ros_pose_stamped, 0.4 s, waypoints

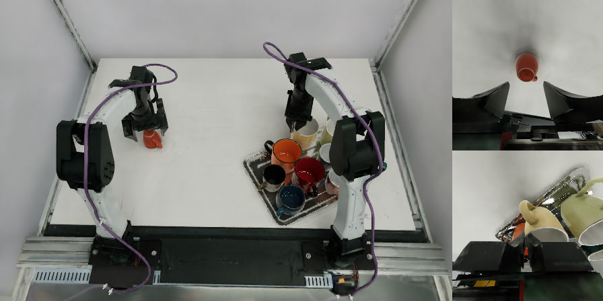R 379 -196 100, 13 -5 -99, -25 -97 2, 7. L 370 275 70, 24 11 -97, 30 -95 -3, 83. Camera -182 -6 940, 49 3 -87, 2 -100 -2
right_pose: {position: {x: 0.3791, y: -0.1956, z: 0.1000}, orientation: {x: 0.990, y: -0.123, z: 0.068, w: 0.017}}
right_gripper: {position: 0.0067}
left_pose: {position: {x: 0.3696, y: 0.2750, z: 0.0698}, orientation: {x: -0.980, y: -0.146, z: -0.127, w: 0.036}}
left_gripper: {position: 0.0828}

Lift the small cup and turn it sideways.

right_pose: {position: {x: 0.3603, y: -0.2060, z: 0.1015}, orientation: {x: 0.992, y: -0.097, z: 0.086, w: 0.002}}
right_gripper: {position: 0.0000}
left_pose: {position: {x: 0.3823, y: 0.2792, z: 0.0420}, orientation: {x: -0.974, y: -0.157, z: -0.161, w: 0.030}}
left_gripper: {position: 0.0816}
